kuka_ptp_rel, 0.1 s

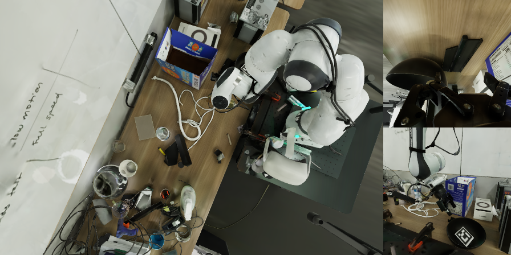R joints -19 32 17 -137 -88 134 162, 430 -102 84, 6 -60 -80, 99 12 -1, 87. Camera 441 323 1407, 3 -7 -100, -91 -41 0

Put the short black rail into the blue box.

PTP_REL {A1 0.14, A2 -0.02, A3 -0.11, A4 0.01, A5 0.08, A6 0.06, A7 -0.03}
GRIP(87.6)
